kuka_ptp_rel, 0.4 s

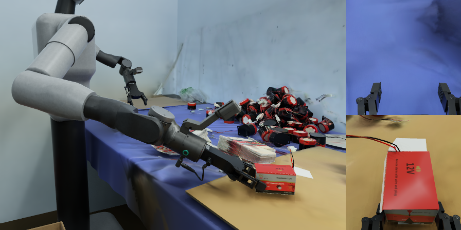R joints -44 41 47 -80 57 13 3, 256 -778 48, 70 -56 -44, -62 -78 0, 57. L joints -99 67 127 -85 -54 -9 -60, 395 240 76, 1 -71 -71, -100 -1 0, 71. Camera -222 -1248 314, 48 86 -18, 87 -48 0

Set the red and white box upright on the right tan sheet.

R: PTP_REL {A1 0.83, A2 -0.01, A3 -1.18, A4 1.14, A5 -0.38, A6 -0.96, A7 0.20}
R: GRIP(50.3)
L: GRIP(72.4)
